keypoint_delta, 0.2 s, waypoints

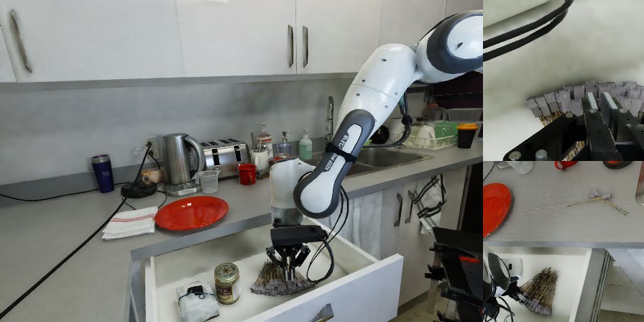R 105 501 580, -1 99 -14, -100 -1 -3, 11. Camera 383, -2 24 97, 100 7 0

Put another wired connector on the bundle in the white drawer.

R491513502494500505516501505
